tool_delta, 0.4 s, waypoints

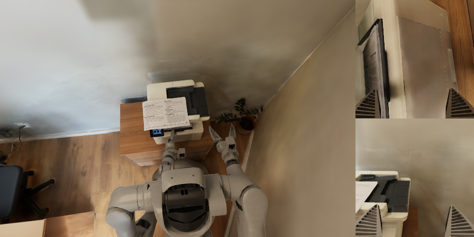R 233 1042 368, -9 37 92, 100 -1 10, 119. L -56 1291 378, 7 65 76, -2 76 -65, 120. Camera 1465, -2 93 38, 100 2 0

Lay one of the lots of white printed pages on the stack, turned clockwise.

L496479526489500500500
